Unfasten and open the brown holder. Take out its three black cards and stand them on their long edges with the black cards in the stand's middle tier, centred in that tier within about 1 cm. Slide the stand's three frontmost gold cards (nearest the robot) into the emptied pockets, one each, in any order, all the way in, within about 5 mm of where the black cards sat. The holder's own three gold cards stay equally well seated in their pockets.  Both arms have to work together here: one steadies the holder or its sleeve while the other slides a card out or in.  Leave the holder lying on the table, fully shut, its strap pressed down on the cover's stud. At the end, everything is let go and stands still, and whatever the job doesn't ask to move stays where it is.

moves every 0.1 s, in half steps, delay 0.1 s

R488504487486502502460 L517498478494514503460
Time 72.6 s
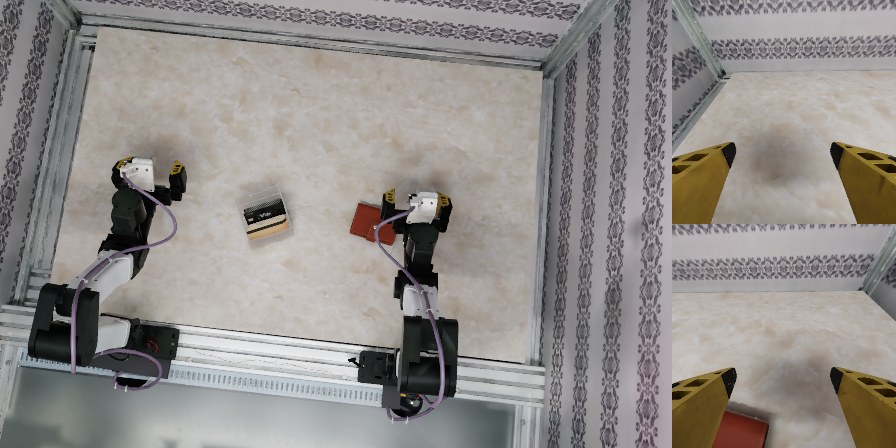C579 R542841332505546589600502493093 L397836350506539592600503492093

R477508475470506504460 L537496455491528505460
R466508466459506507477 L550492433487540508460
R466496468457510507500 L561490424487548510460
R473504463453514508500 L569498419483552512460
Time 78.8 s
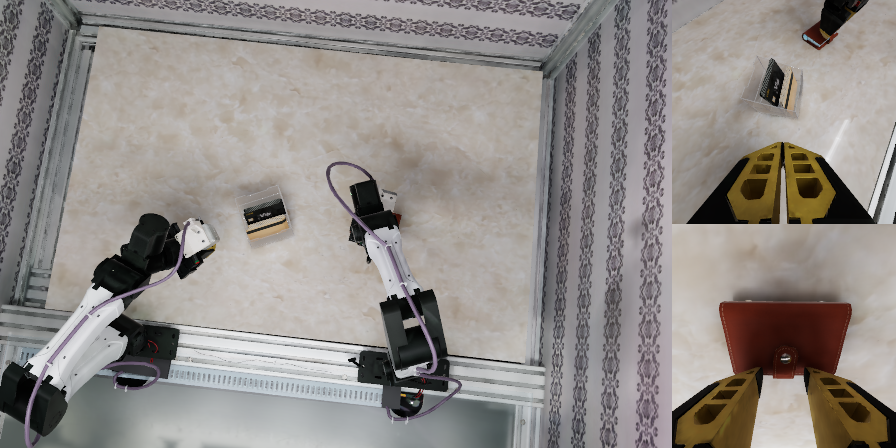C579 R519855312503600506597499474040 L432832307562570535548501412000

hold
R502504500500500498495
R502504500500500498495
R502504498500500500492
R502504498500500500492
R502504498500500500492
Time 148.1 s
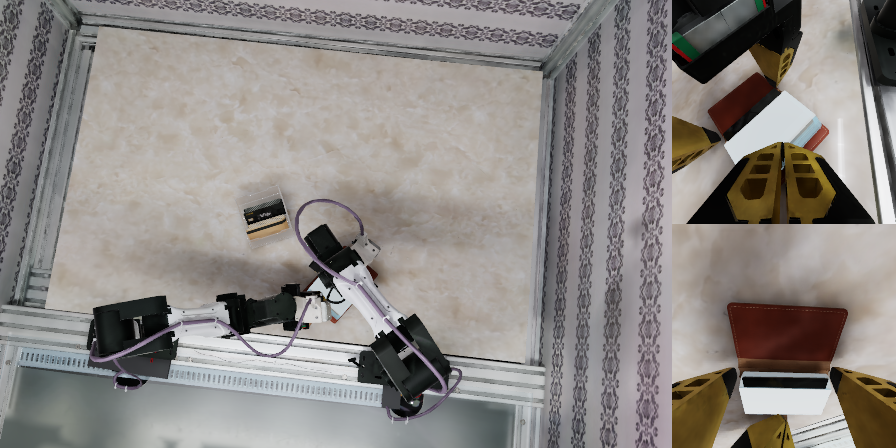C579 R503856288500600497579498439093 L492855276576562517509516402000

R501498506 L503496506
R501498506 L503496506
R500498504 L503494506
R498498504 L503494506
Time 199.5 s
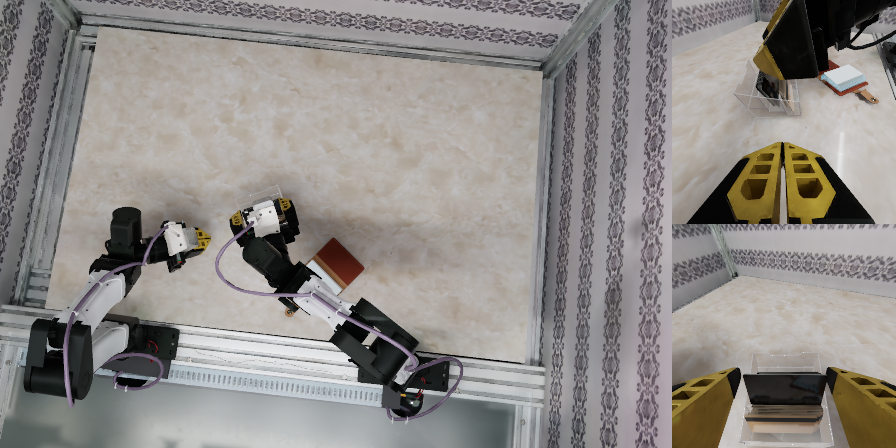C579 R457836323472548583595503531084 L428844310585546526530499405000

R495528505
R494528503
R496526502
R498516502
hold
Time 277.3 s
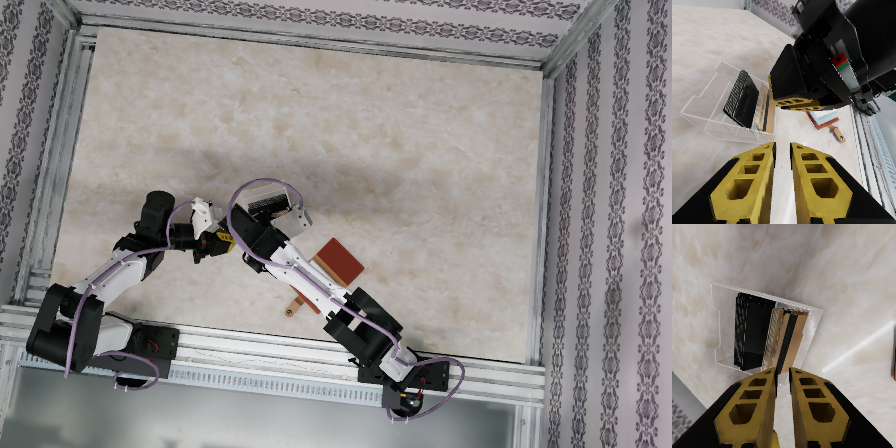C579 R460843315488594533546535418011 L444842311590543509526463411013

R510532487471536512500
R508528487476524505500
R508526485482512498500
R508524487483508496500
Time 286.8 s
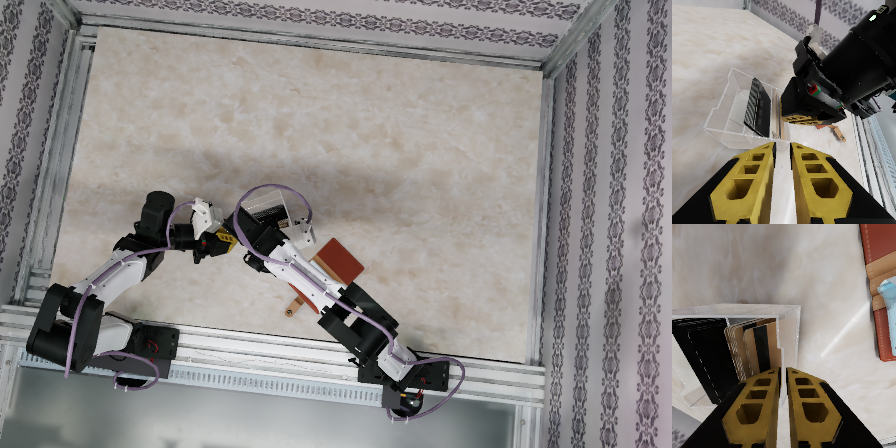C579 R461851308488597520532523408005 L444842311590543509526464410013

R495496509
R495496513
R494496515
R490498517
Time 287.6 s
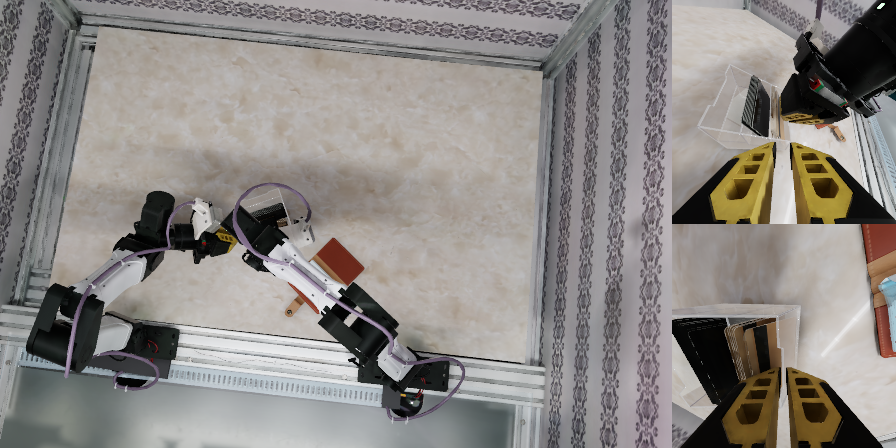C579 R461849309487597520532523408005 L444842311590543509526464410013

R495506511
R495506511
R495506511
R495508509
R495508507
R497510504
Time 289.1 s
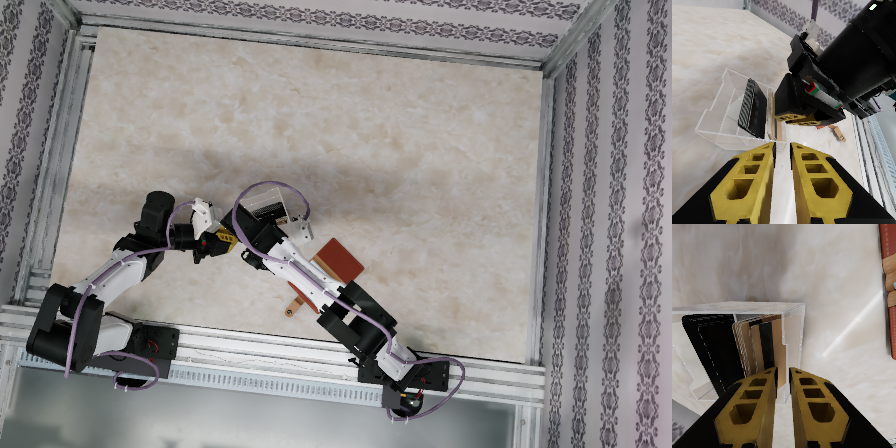C579 R460850310486597521532524409011 L444842311590543509526464410013

R505504495
R505504495
R505504495
R505502495
R505504495
R503502496
R504502498
R504502498
R504502498
R504502498
R502502498
R504502498
R504502498
R502502498
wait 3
R502494498
R502488496
R502482496
R502476496
R502476496
R500476496
R498476498
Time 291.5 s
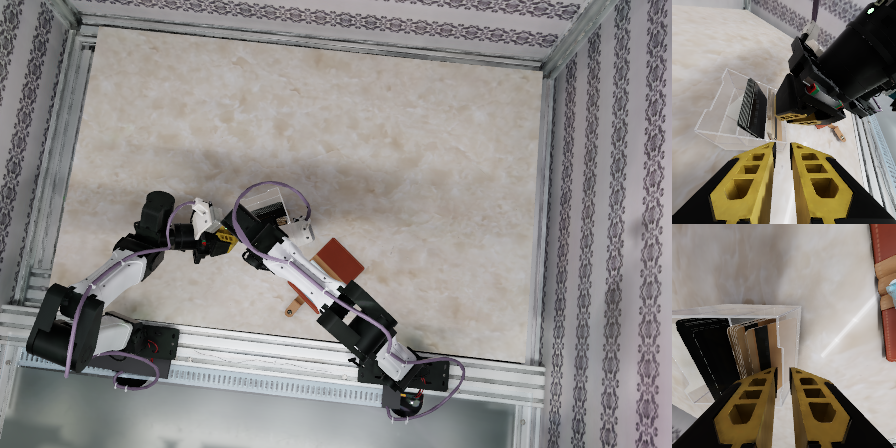C579 R461850310488597520533523408012 L444842311590543509526464410013

R496476500
R496476500
R496476500
R494476501
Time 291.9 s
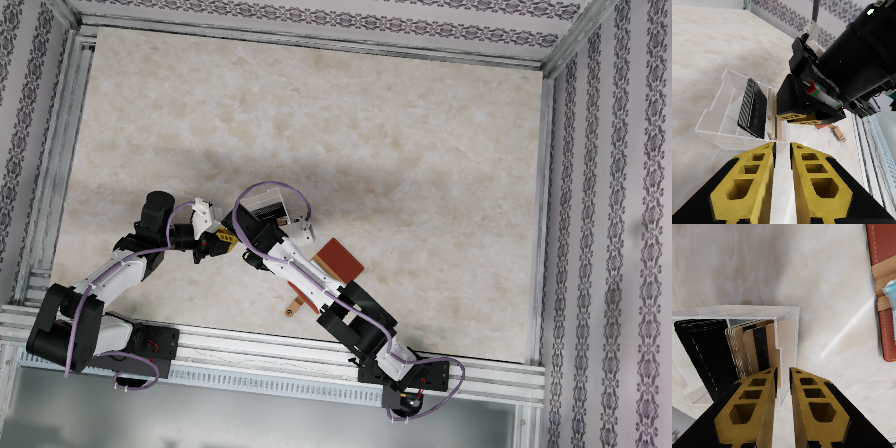C579 R461850309488597519533522408012 L444842311590543509526464410013

R492476503
R493480505
R496488502
hold
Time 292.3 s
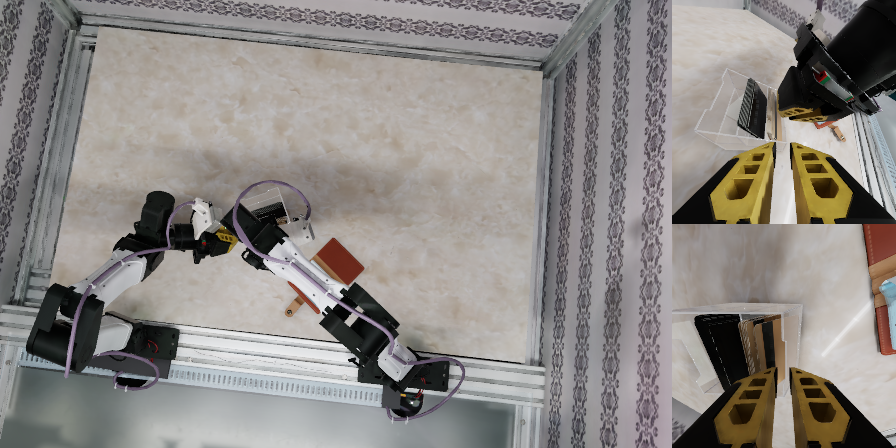C579 R461847310487597521532524408012 L444842311590543509526464410013

hold
hold
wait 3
R499494506508498503518 L507502507500496500500
R499486512517494506518 L512502513500492500500
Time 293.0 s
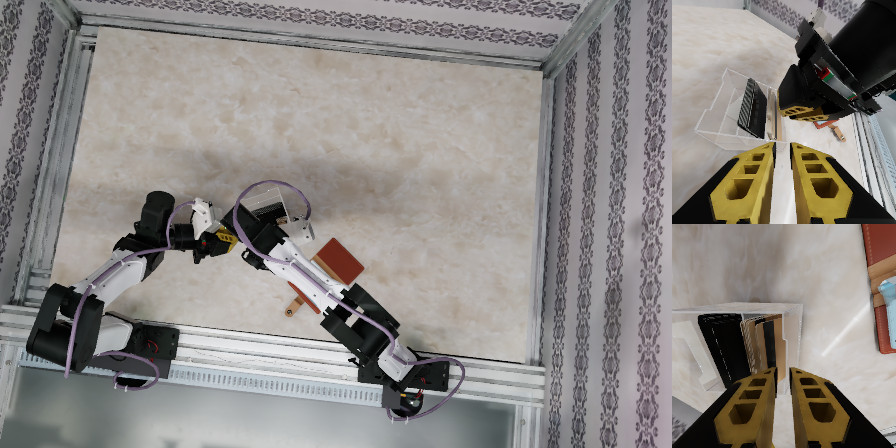C579 R461847310487597521532524408016 L444842311590543509526464410013

R498484518519494508509 L518504518498488500500
R497486527519492506500 L521506520498488500500
R492494535515494504500 L522508515498492500500
R492502535510494503500 L520506514500494500500
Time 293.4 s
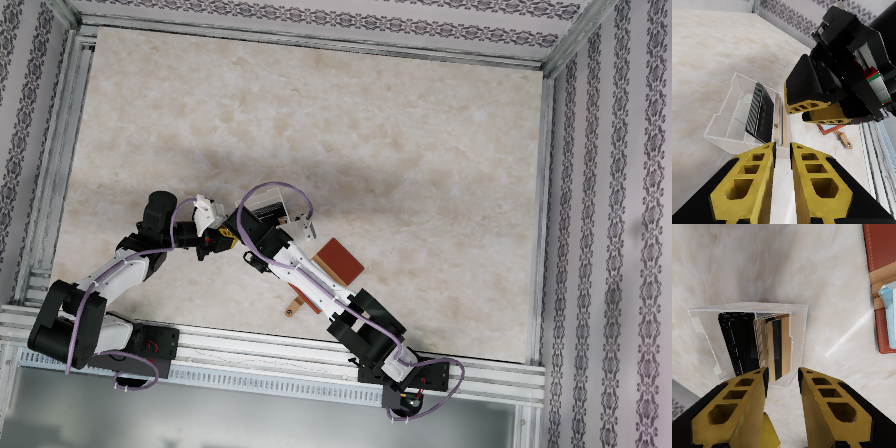C579 R461844310484595525534529410029 L445842314589543514531464412013

R494504531508496501500 L515504510
R492510531508498503500 L515500510
R487516530506498503500 L517500510
R487522526506498501500 L519502510
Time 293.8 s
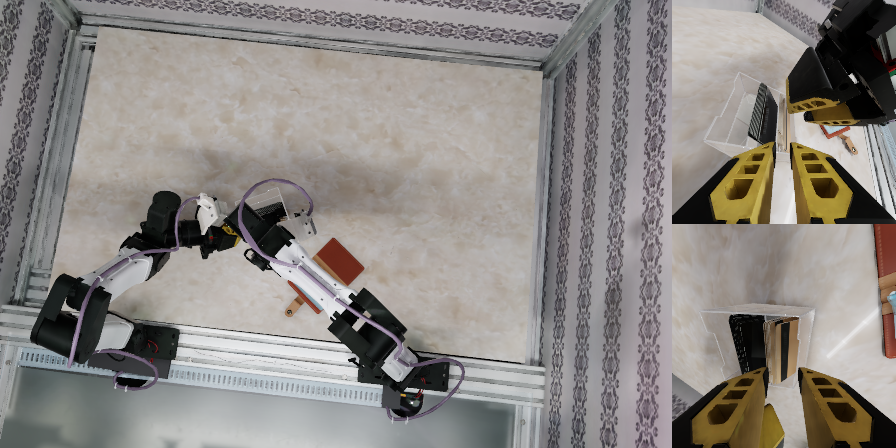C579 R461843312483595527534531411029 L447844315589543515533464413013

R490530521 L522500513
R490536519 L518496514
R492542517 L516490514
R495542513 L516486514
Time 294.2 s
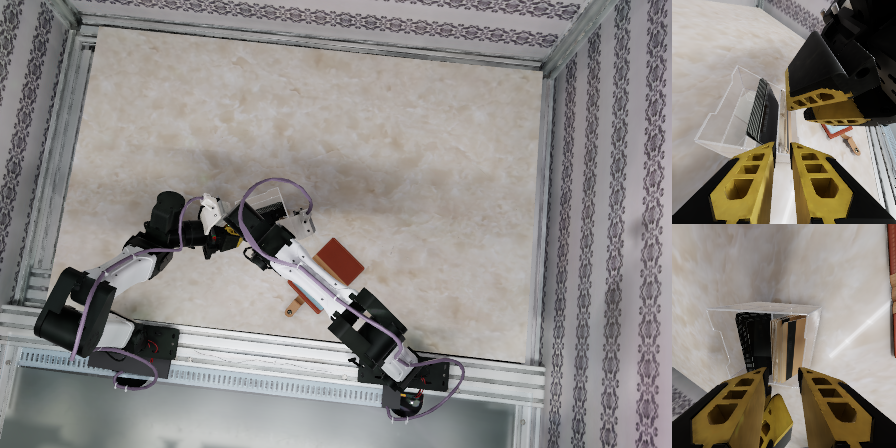C579 R460843313481594528534533412029 L448846315588544515533462414013

R499544510 L516486512
R501544508 L514486512
R503544508 L513486510
R503544508 L511488511
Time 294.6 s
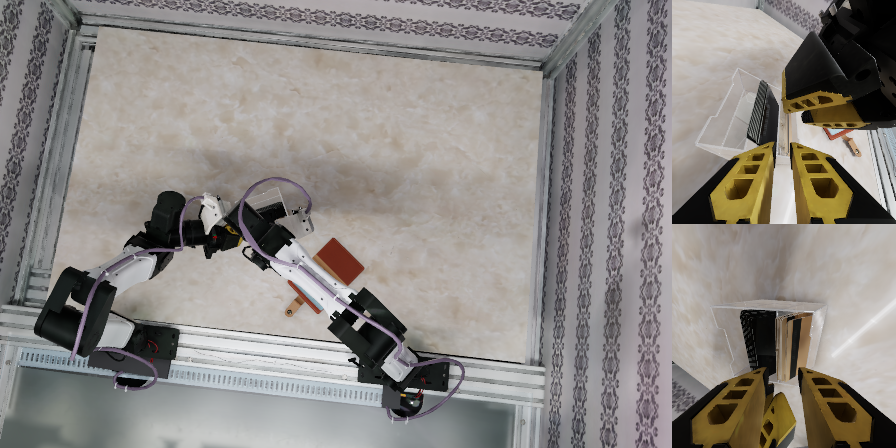C579 R459842314480593529533535412029 L448845315589544515533463413013

R503546506 L507492507
R505540505 L504498503
R502522504
R500506504
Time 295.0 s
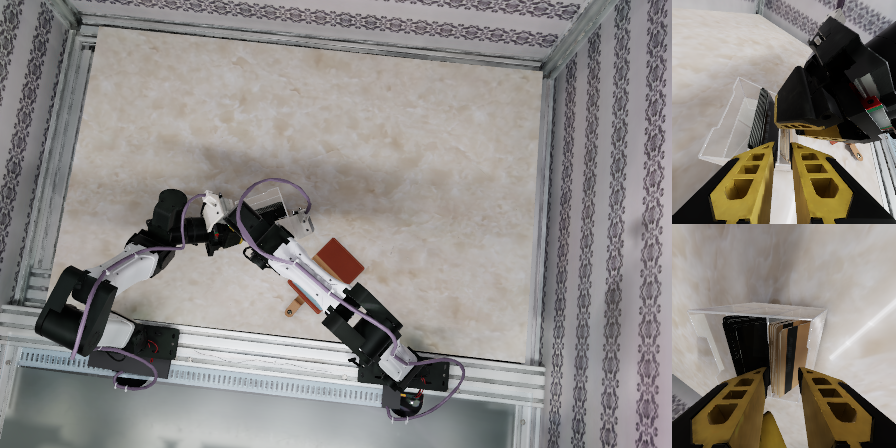C579 R460848314482594529535533412029 L449844317589543516533464413013

hold
hold
hold
hold
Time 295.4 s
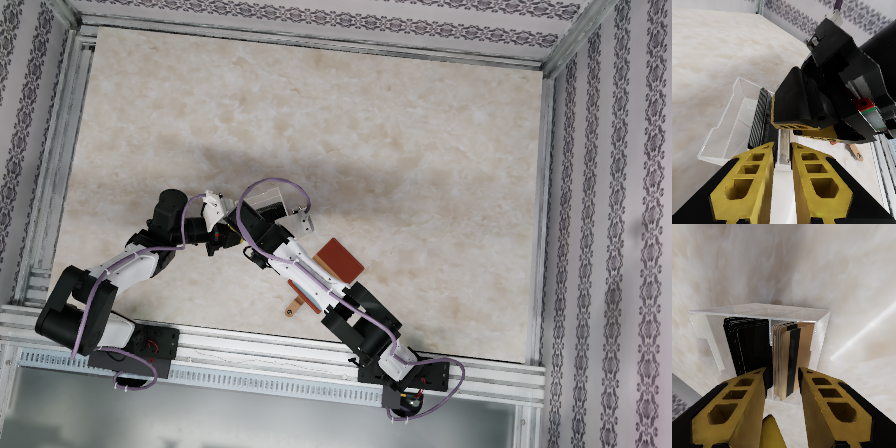C579 R460848315482594529535534413029 L449844317589543516533464413013

R502504500
R504506500
R502508500
R500508500
R500506500
R500506502
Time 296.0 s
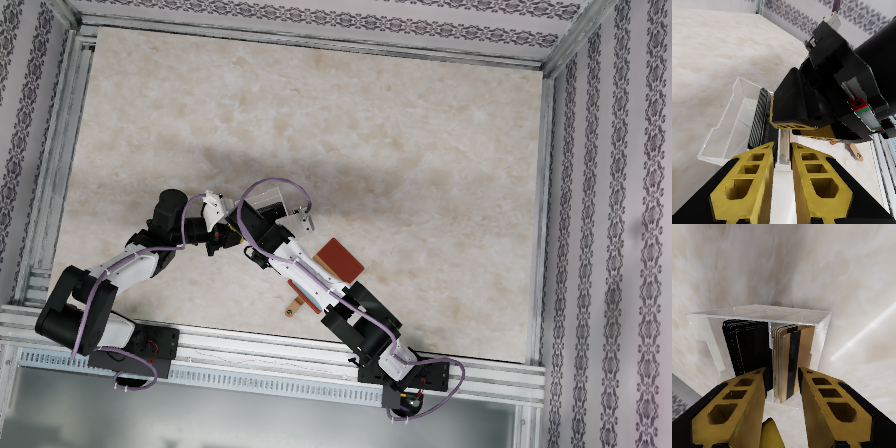C579 R460848315482594530535534413029 L449844317589543516533464413013

R498504504
R498502504
R498500504
R497498504
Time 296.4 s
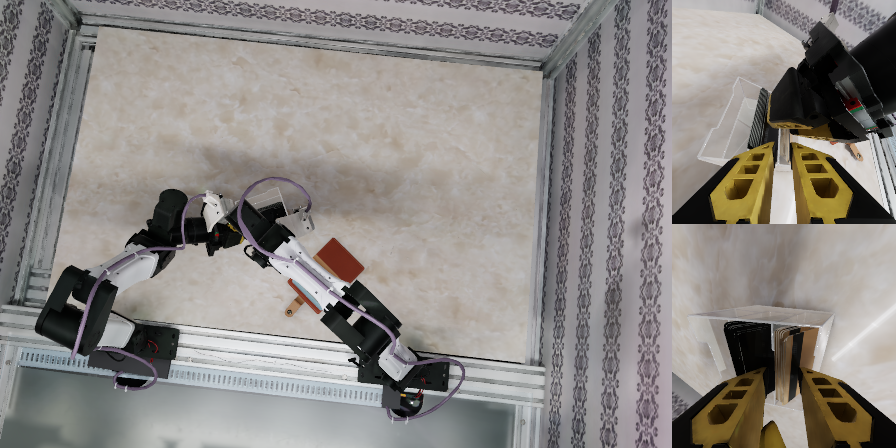C579 R460849316482594530535535413029 L449844317589543516533464413013

R497498506
R497496506
R497496506
R497496504
R497496504
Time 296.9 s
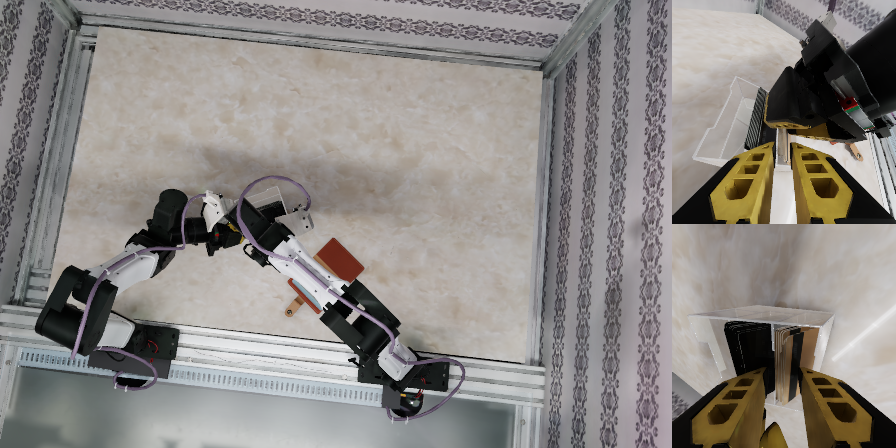C579 R459849317482594530535535413029 L449844317589543516533464413013

R496496502
R496496502
R496496502
R498496500
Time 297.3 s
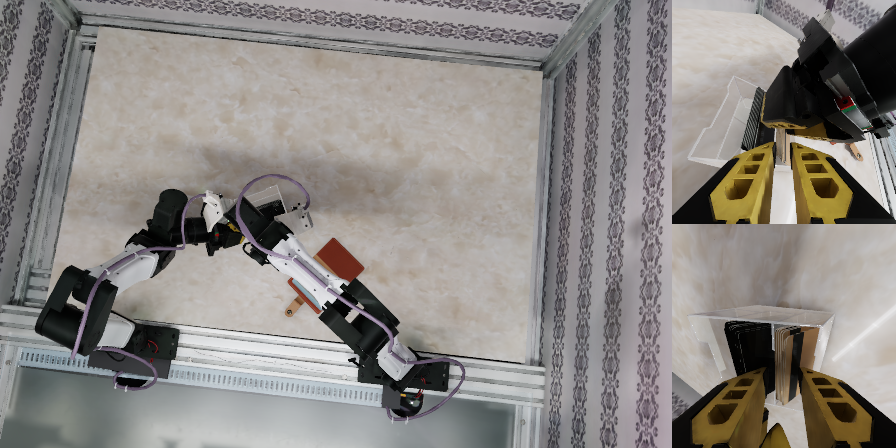C579 R459849317482594530535535413029 L449844317589543516533464413013

R500496498
R500496498
R500496498
R500496498
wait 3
R498496498
R498496498
R498496498
R498496498
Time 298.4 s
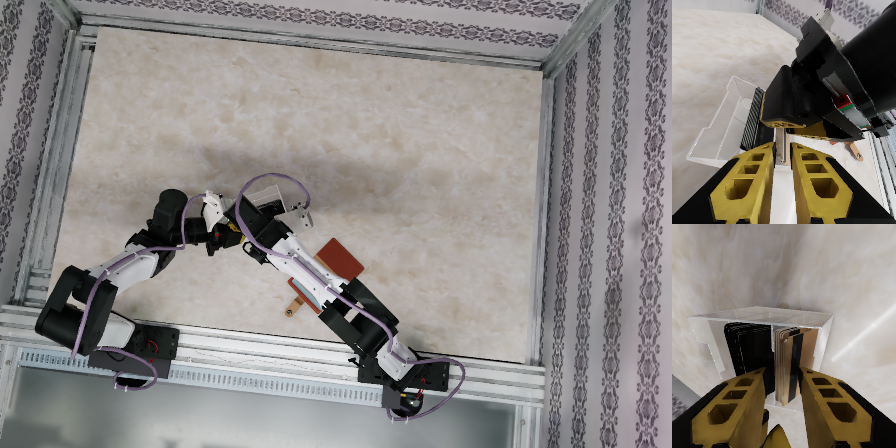C579 R459849317483594530535534413029 L449844317589543516533464413013

R498496498
R498496498
R498496498
R498496498
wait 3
L500500500
L500504500
L500506498
L498506498
L498506498
L498508498
L498508496
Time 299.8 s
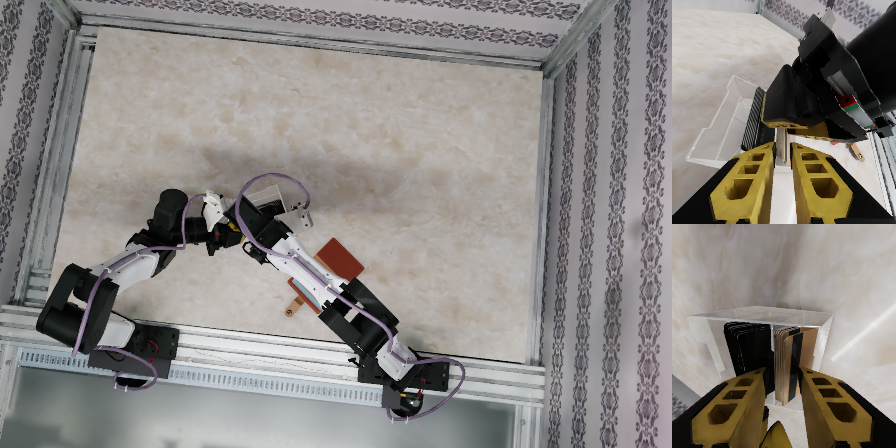C579 R459849317482594529535534413029 L450845317589543516533464412013

L498506496
L497508494
L495508495
L495508495
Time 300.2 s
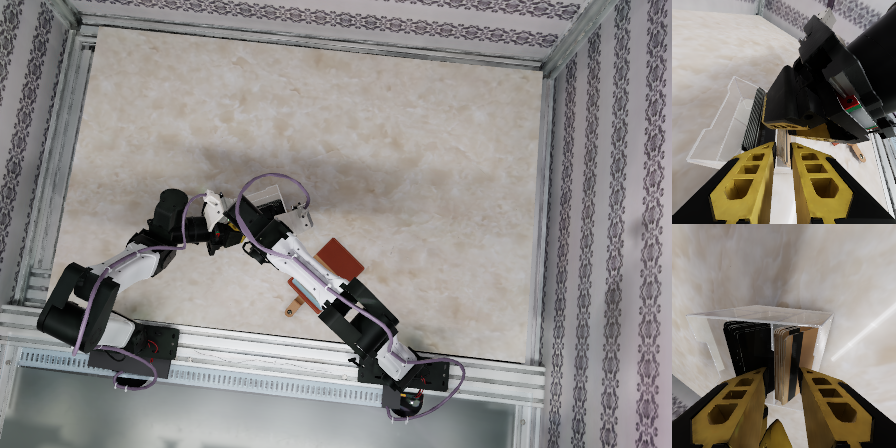C579 R459849317482594529535534413029 L450845317589542516532465412013

L495508495
L495508495
L495508495
L495508495
L497508494
L497508494
L497506494
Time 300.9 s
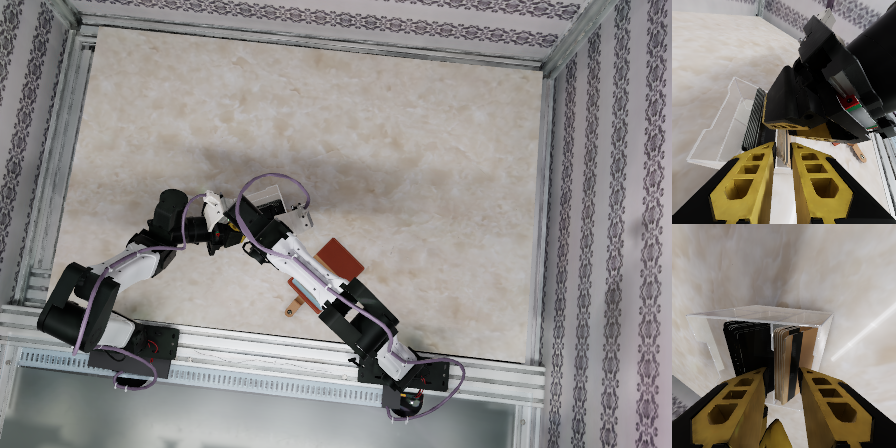C579 R459848317482594529535534413029 L450845317589542516532465412013

L497506494
L497506494
L497506494
L497506494
L497506494
L497506494
L497506494
L498506496
R498498504 L498506496
R497498506 L498506496
R497496508 L498506496
R495494509 L498506496
R497496508 L498506496
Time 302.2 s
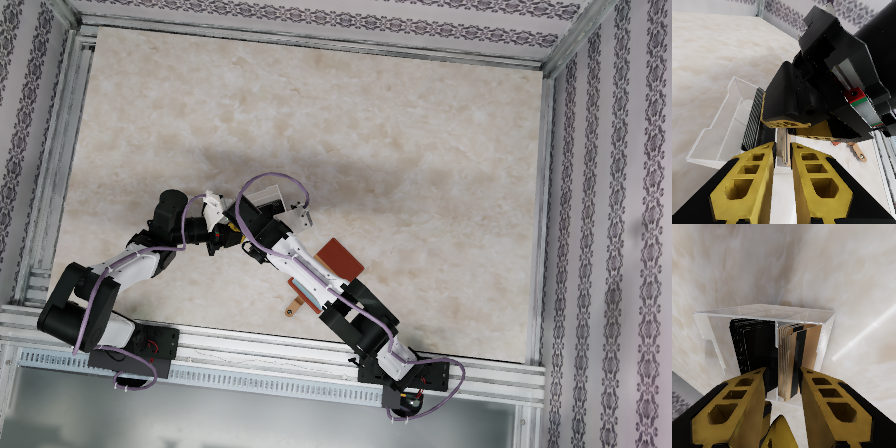C579 R459847318482594530535535413029 L450845317589542516532465412013

R499500508 L498506496
R503504506 L498506496
R504510503 L498506496
R506512501 L498506496
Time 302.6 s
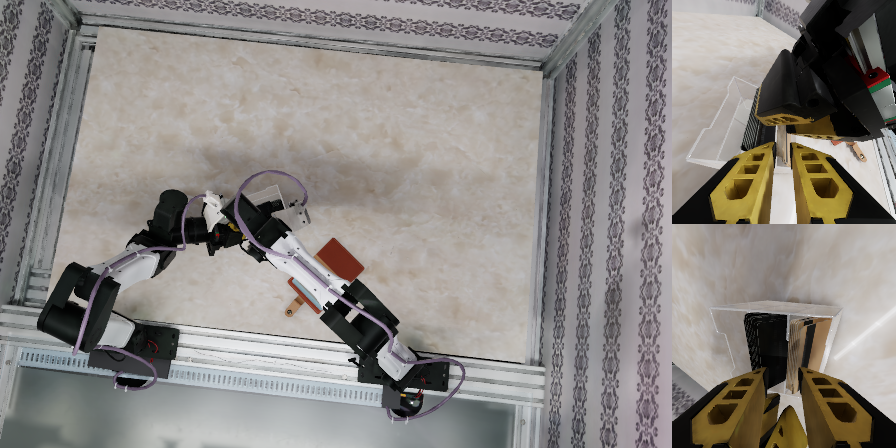C579 R458845319481593531534536413029 L450845317589542516532465412013

R504512503 L498506496
R504512503 L498506496
R504512503 L498504496
R504514502 L498506496
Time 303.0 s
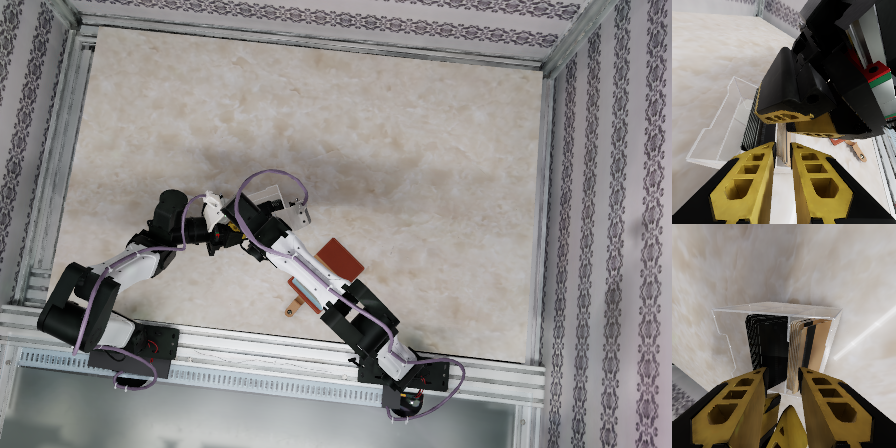C579 R458845319481593531534536413029 L450845317589542516532465412013

R502516498 L498504496
R500514498 L498504496
R500514498 L498504496
R500512498 L498504496
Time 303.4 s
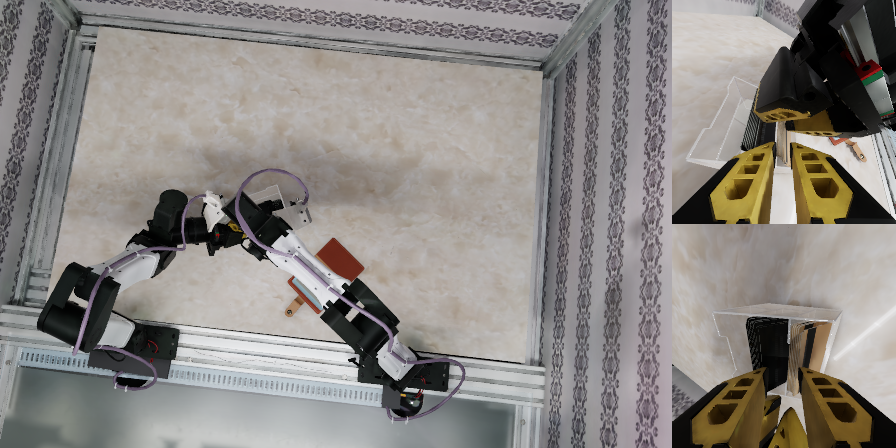C579 R458845319481593530534535413029 L450845317589542516532465412013

R500510498 L498504496
R500510498 L498504496
R500508498 L498504496
R500508498 L498504496
R502508498 L498504496
R502508498 L498504496
R502508498 L498504496
R502506498 L498504496
R500504500 L498504496
R500502502 L498504496
R499498506 L498504496
R497494508 L498504496
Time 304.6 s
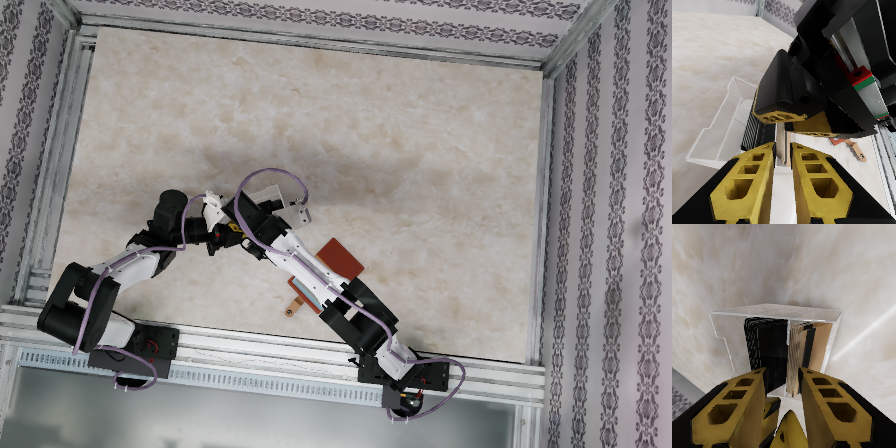C579 R458846319482594530535534413029 L450845317589542516532465412013

R499496506 L498504496
R500496504 L498504496
R501496506 L498504496
R501496506 L498504496
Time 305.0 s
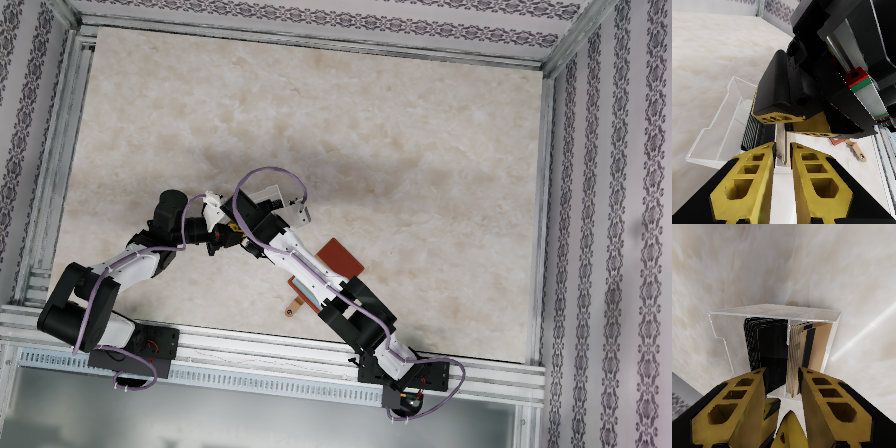C579 R458846319483594529535533412029 L450845317589542516532465412013

R501496506 L498504496
R501496506 L498504496
R500496504 L498504496
R500496504 L498504496
R500496504 L498504496
R500496504 L498504496
R500496504 L498504496
R500496504 L498504496
R500496504 L498504496
R500496504 L498504496
R500496504 L498504496
R500496504 L498504496
R500496504 L498504496
R500496504 L498504496
R498496504 L498504496
R498496504 L498504498
R498496504 L498504498
R498498502 L498504498
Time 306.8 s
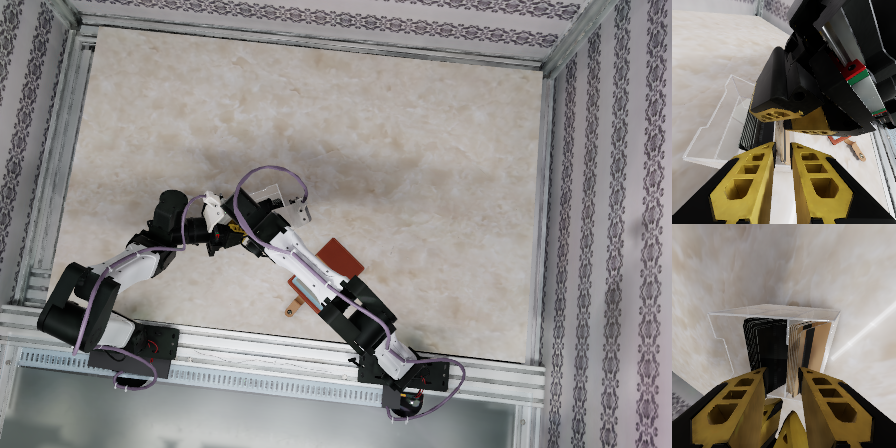C579 R458846320483594528535533412029 L450845317589542516532465412013

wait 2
R498496500 L498500502
R496494502 L498498504
R497492504 L497496506
R497490506 L499496508
R495488507 L499494508
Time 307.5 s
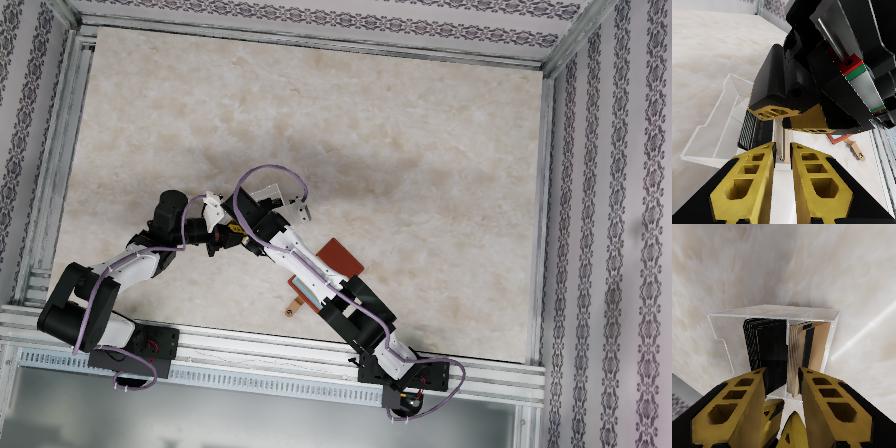C579 R458846320483594528535532412029 L450845316589542515532465412013

R495486509 L499492510
R497488506 L499492510
R498492504 L499492512
R500496502 L499492512
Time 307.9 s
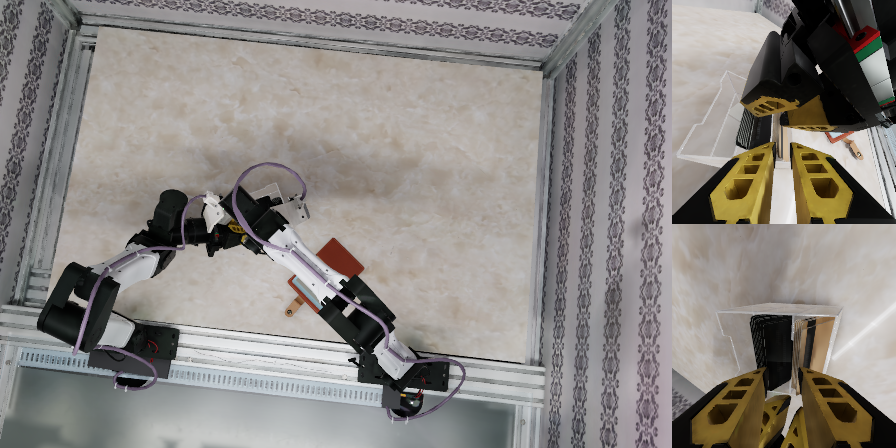C579 R457844321482594529535533412029 L449845316589542514532463412013

L499492512
L499492512
L499490512
L499490512
L500490514
R502496502498502504500 L500490514
R502496504497504506500 L502490514
R502494504497506510500 L502490514
R502494504495508513500 L502490514
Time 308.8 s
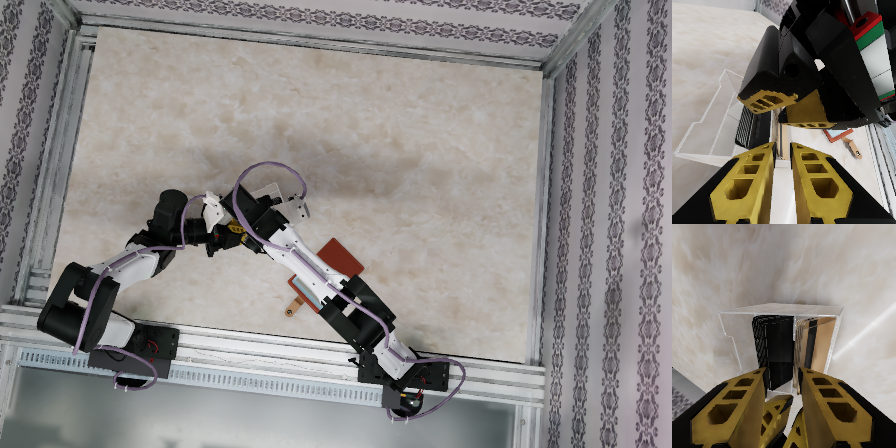C579 R458844322482594529534533412029 L449846316589543514531463413013

R498492500494508517500 L502490514
R491492493492508519500 L500490514506498499500
R489492489494506517500 L502490514506498499500
R488492485494504515500 L502490514506498499500
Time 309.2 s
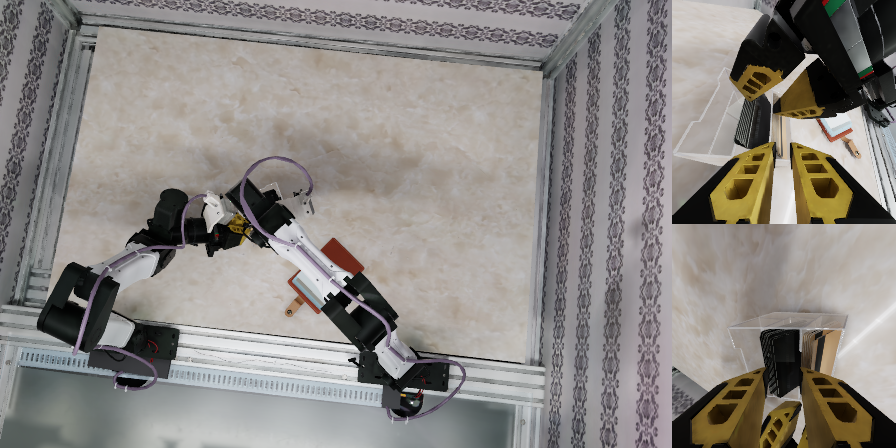C579 R460844325481594529530534411029 L449846316589543513531462413013

R488494483495502513500 L500490514506498499500
R490494483495500511500 L499492512506498499500
R492494483495500511500 L499492510506498499500
R494492483495500509500 L501492510
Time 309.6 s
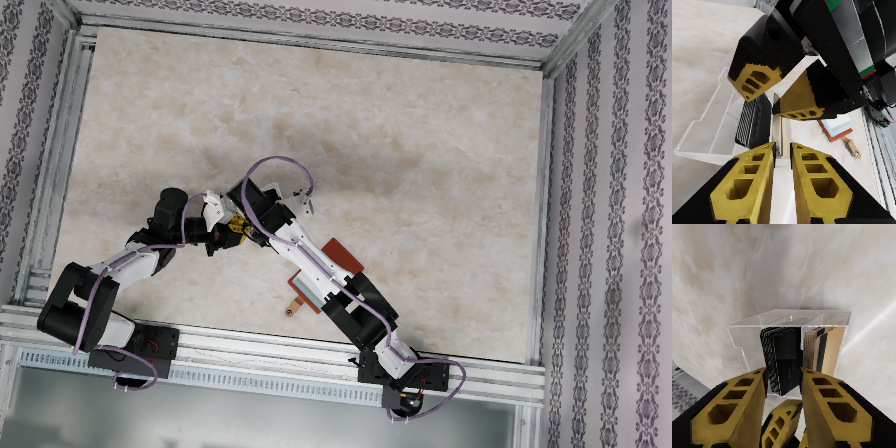C579 R459844324479594528528534410029 L449846316589544513532462413013

R494488487497500506500 L501492508
R497486492 L503492508
R500490496 L503492508
R502496496 L503492506
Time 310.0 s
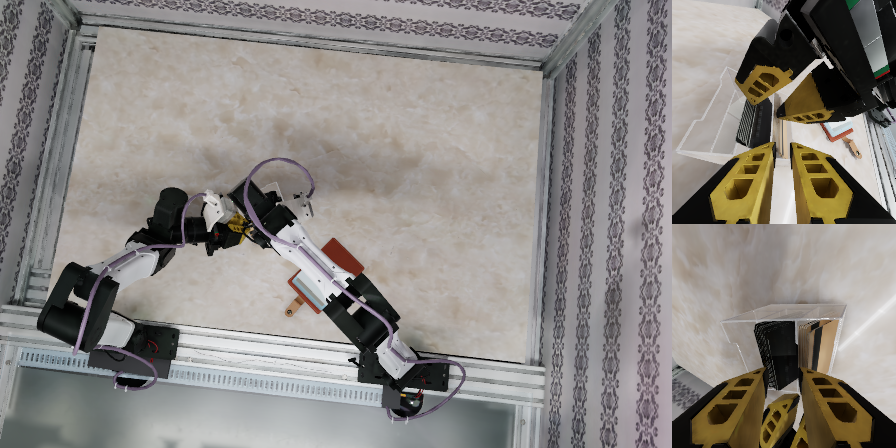C579 R458843323476593527527533410029 L449846316589544514532462413013

L502492504
R502502498 L502492502
L502492502
L502492502
L502494502
L502492502
L502494502
L502494502
L502494502
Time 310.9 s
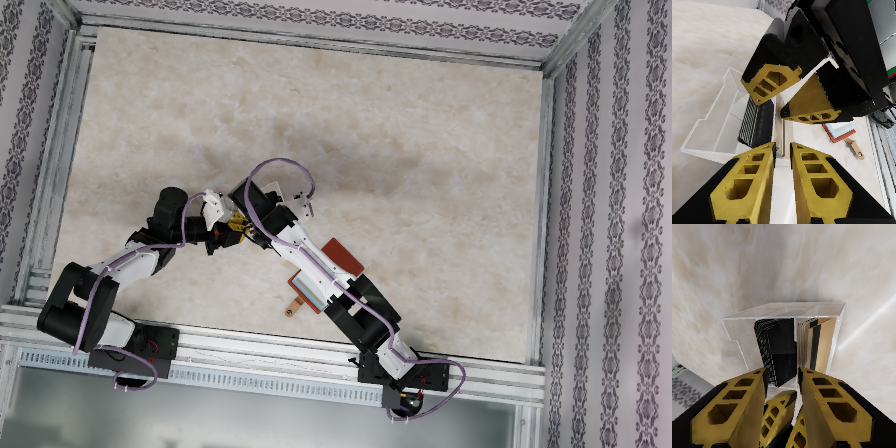C579 R458843323475593527527533410029 L449846317589544515533463413013

L502494500
L502494498
L502496498
L502496498
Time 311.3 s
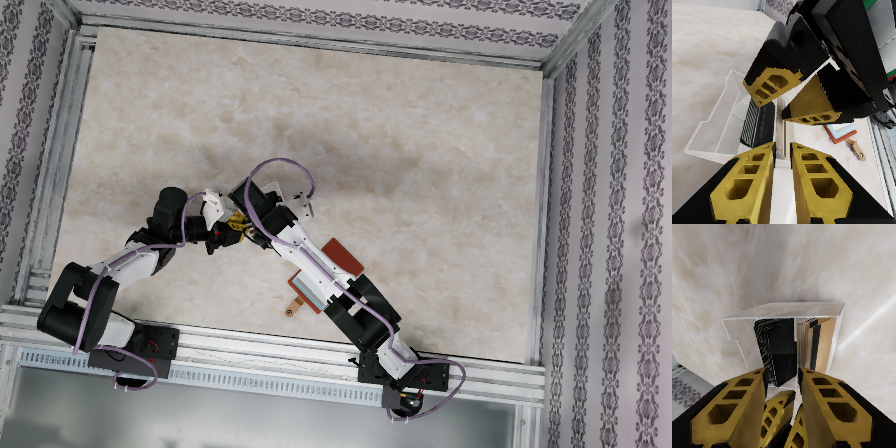C579 R459843323475593527527533410029 L449845318589544515533464413013

L502496498
L502496498
R499504494
R501506488 L502498500
R504510483 L500498502
R508516479
R504514481 L500500504
R497512488
R493510493504500503500 L500504500
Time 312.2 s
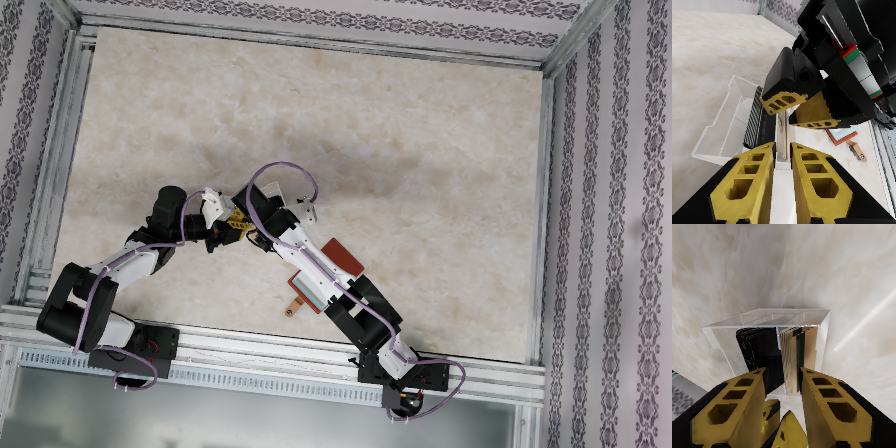C579 R461845320478594525527530409029 L449844318589543516533465412013

R491510493507500505500 L500506500
R493512493507502505500 L500506500
R493512493504502503500 L500508500
R492504499506502503500 L498510498
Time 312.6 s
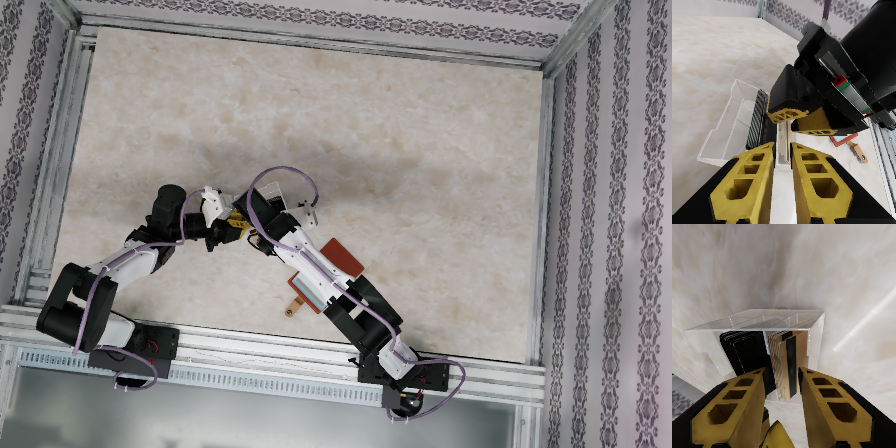C579 R461848319477594525527531409029 L449843319589542517533466412013

R492502499506500503500 L498512496494502501500
R494502499 L500512496492502501500
R496502498 L499512494492502501500
L499514494492500503500
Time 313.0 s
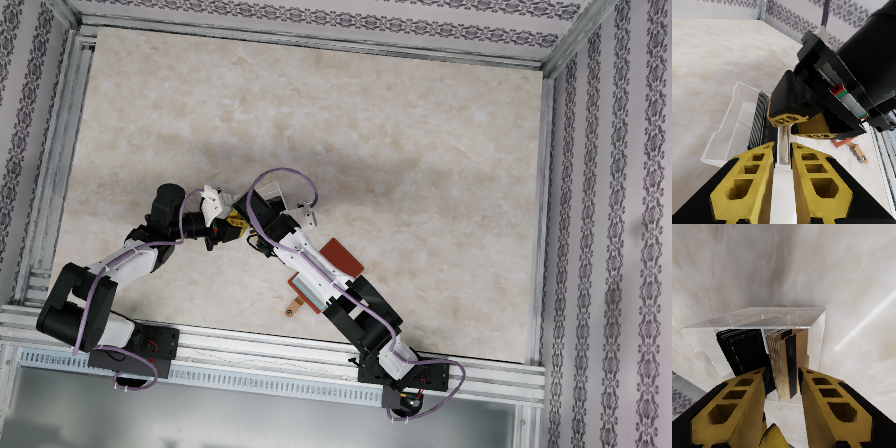C579 R460848319476594525527531409029 L449843320589541517532466412013

L499516494492500503500
L497518494492500503500
L497514494492500503500
L500508496
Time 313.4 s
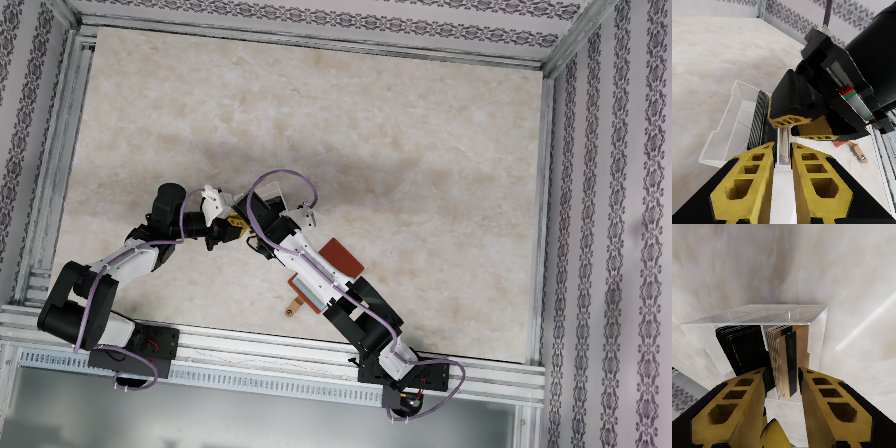C579 R459848319475593527527533410029 L449844319589542516532465412013

R504502502 L500502498
R504502502
R504502502
R504502502
